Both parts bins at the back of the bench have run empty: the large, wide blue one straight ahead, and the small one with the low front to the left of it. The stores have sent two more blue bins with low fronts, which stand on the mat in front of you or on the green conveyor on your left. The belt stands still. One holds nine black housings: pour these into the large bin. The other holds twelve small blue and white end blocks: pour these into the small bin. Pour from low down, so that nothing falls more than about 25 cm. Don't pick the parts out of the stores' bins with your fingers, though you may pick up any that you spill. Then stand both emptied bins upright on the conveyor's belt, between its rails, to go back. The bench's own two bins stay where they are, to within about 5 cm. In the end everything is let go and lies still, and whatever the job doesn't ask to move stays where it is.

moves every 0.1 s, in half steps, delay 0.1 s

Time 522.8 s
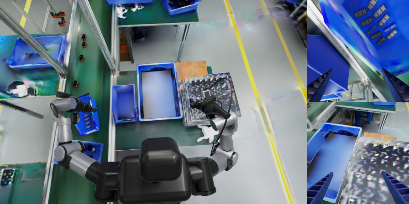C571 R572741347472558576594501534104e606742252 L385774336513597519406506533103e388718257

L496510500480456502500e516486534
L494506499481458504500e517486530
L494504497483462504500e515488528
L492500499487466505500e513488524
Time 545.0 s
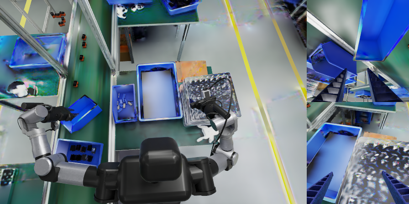C571 R572741347472558576594501534104e606742252 L370754320526592528418505557044e378699240

L497532459483476486500e496510483
L496538447478470483500e497512477
L495544435474464481500e495512473
L493546423470456480500e494512465
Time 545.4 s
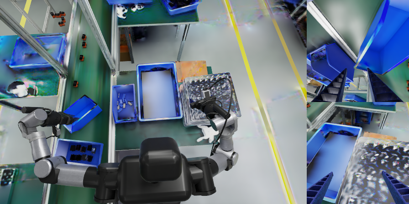C571 R572741347472558576594501534104e606742252 L369761312531593521410520540044e378700237

L492546413466452480500e495512459
L495542405464450478500e495508457
L495540399462444478500e497506453
L494536393460442481500e498502449
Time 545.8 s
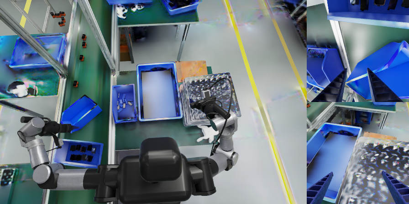C571 R572741347472558576594501534104e606742252 L367769294539591511408540498044e377702229

L496528391458442483500e500498450
L496518391458440483500e501492452
L496512391457440485500e503490452
L498506393457442487500e505486454
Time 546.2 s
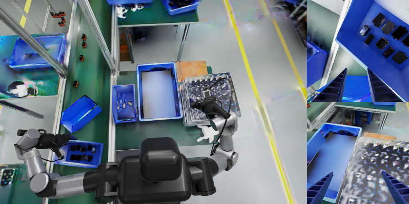C571 R572741347472558576594501534104e606742252 L366774272547588503426542447044e377701219

L499498399457444489500e505482458
L499492405459448491500e506478462
L502490416462452494500e508478465
L503486424466456496500e508478469
